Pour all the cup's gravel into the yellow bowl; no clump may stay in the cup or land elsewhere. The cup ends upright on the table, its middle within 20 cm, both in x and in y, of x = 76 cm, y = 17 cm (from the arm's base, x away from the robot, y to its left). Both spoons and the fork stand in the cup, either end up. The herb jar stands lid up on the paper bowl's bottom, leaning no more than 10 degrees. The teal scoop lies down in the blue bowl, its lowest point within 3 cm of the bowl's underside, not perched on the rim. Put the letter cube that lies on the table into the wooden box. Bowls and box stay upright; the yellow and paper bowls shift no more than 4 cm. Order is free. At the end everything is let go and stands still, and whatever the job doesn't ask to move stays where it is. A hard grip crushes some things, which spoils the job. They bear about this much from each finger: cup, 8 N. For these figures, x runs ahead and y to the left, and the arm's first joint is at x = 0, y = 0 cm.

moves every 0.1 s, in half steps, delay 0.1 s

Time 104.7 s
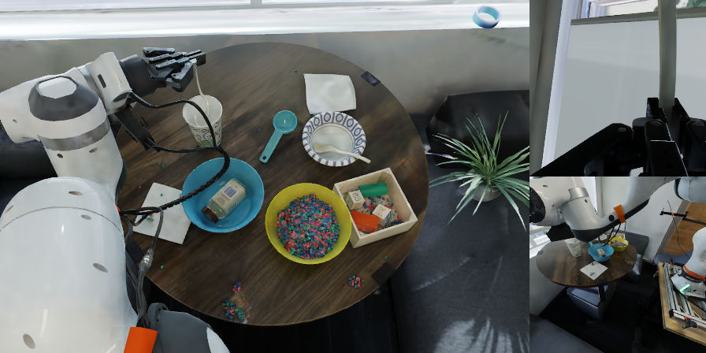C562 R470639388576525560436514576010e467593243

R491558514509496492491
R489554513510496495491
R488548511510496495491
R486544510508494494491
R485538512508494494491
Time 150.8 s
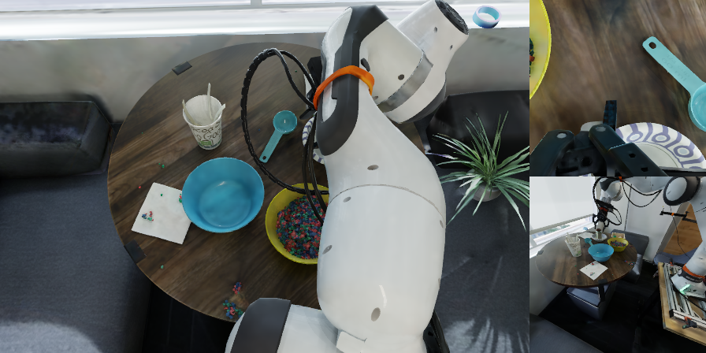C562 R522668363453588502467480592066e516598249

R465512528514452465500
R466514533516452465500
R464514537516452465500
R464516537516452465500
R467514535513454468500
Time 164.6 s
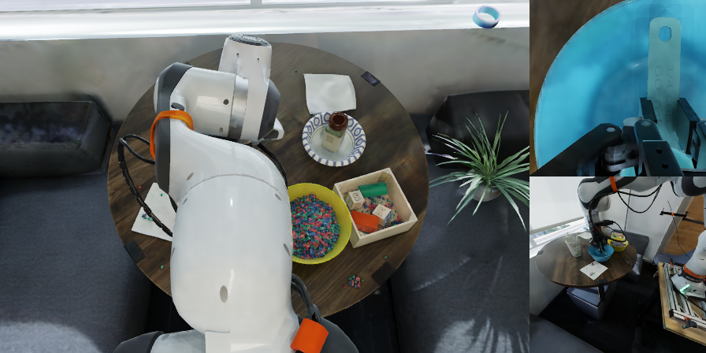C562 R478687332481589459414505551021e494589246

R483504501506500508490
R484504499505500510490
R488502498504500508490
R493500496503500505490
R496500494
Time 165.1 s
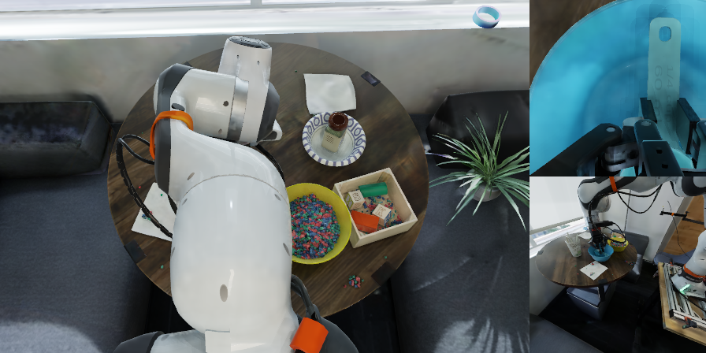C562 R476688333479589461414502551021e494589246

R498498493
R498498493
R500498494
hold
hold
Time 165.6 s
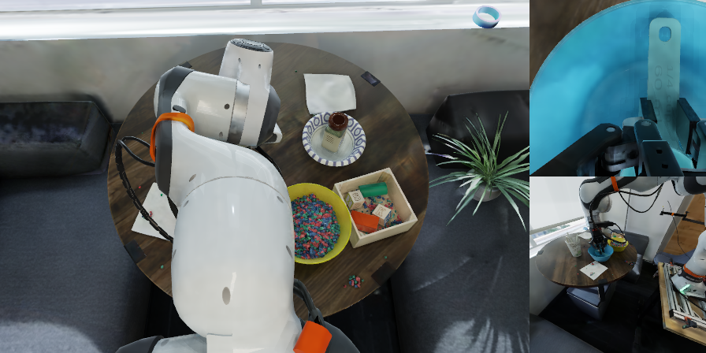C562 R476688332477589461414500551021e494588245

hold
hold
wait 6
R501498503500500500516
R501498503500500500516
R501498503500500500516
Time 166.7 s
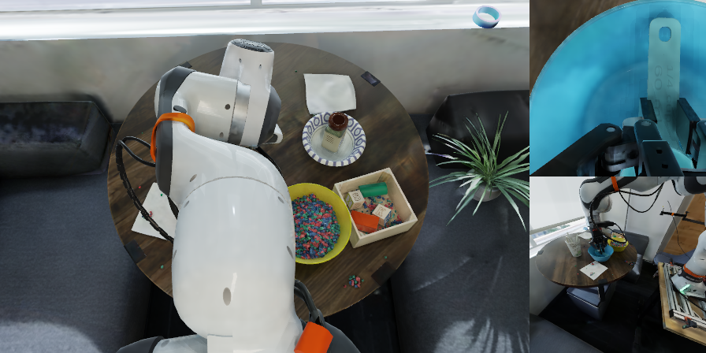C562 R476688332477589461414500551024e494588245

R499500502500500500508
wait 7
R499484502
R499466502
R500434500
R501406496
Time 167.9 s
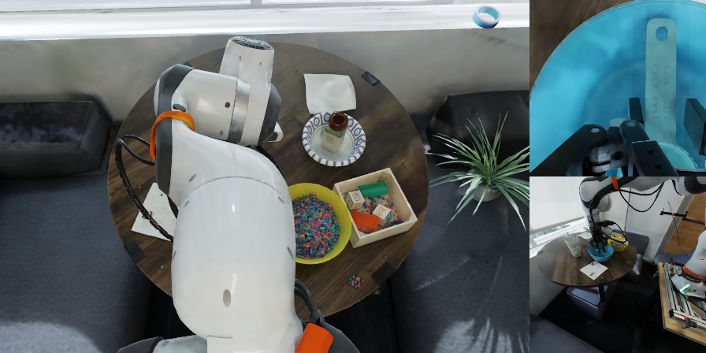C562 R476686333477590462414500551036e494587244

R503384486
R505372479
R506376464
R507384456
R507412456
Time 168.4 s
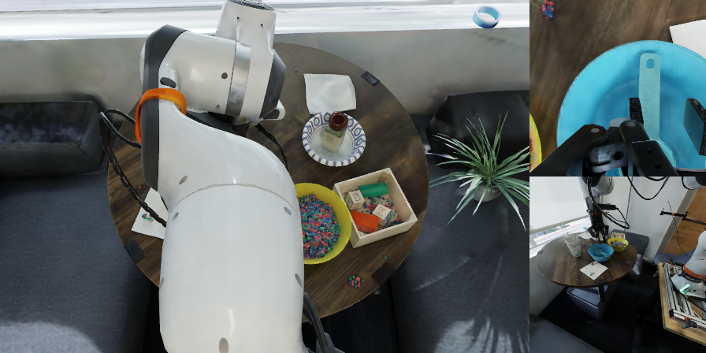C562 R476666331477590462413499550036e495582239

R507436460
R504468470
R504490476
R502502482496504499500
R503506484496504499500
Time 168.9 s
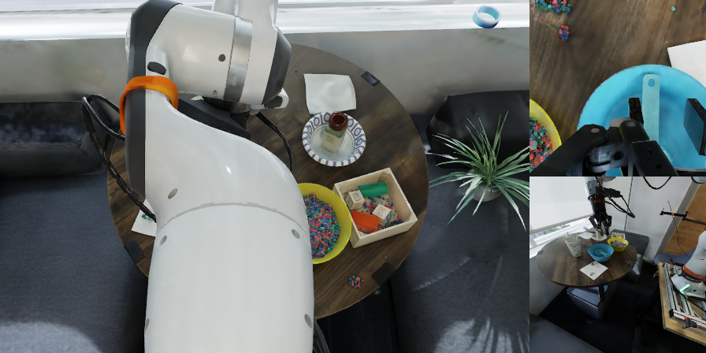C562 R477654327477590463413499550036e495577234

R503504486
R502502488
R501498492
R499496496
hold
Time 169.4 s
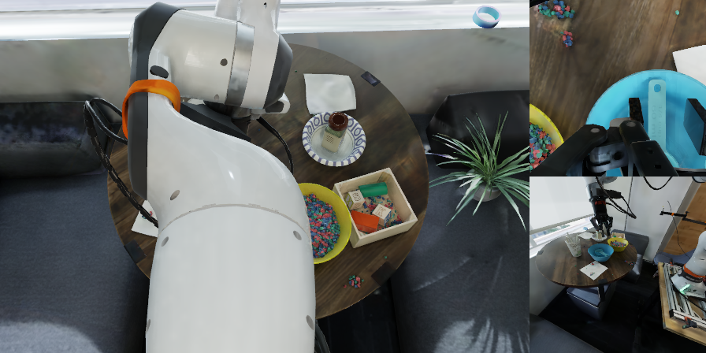C562 R477655325477589461414500551036e495577234

hold
hold
R499504502
R499504504
R499502504
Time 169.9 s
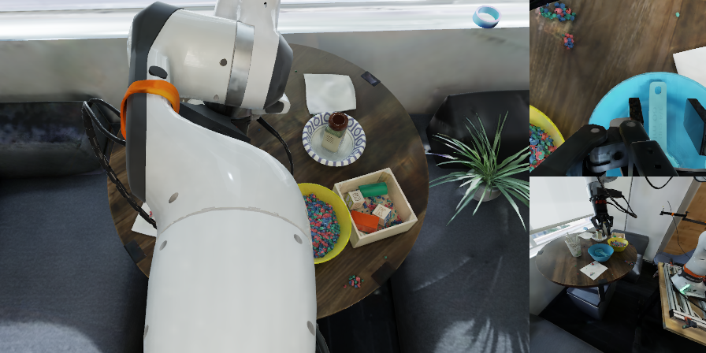C562 R477655324477589461414500551036e495576233

R499502504
R501502504
R501502504
R501502504
R501502504
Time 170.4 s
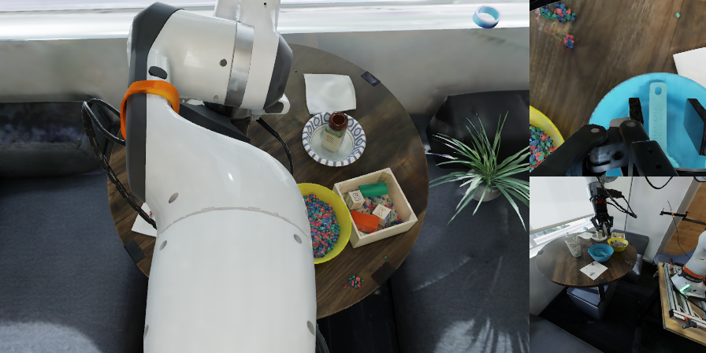C562 R477655324477589461414500551036e495576233

R501502504
hold
hold
hold
hold
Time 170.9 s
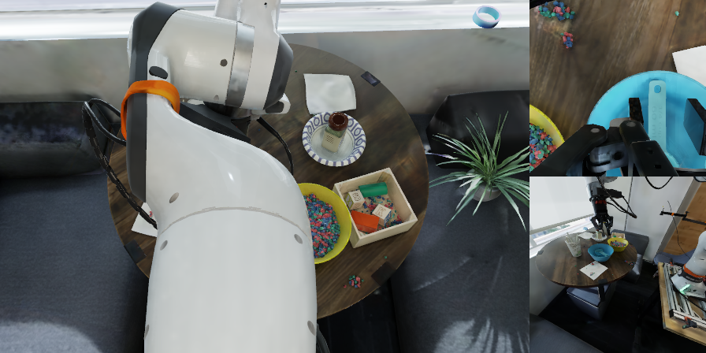C562 R477655325477589462414500551036e495576233

done
